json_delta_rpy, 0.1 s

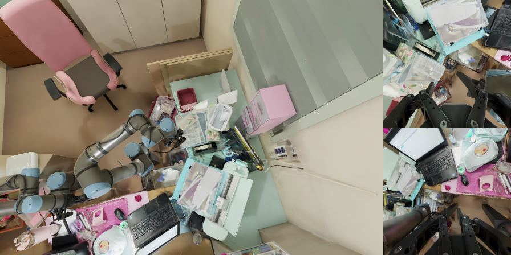R 231 -15 356, 20 38 -90, -4 -92 -40, 29. L 95 596 318, 14 2 -99, 33 -94 3, 88. Camera 366 594 1547, -25 11 -96, 39 92 1

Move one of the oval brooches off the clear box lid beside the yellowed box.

{"right": {"position": {"x": -16.9, "y": 9.1, "z": -2.4}, "rotation": {"roll": 0.3, "pitch": 1.5, "yaw": 0.2}, "grip": 0.13}, "left": {"position": {"x": -19.5, "y": 19.0, "z": -6.5}, "rotation": {"roll": -0.3, "pitch": 1.6, "yaw": 1.4}}}
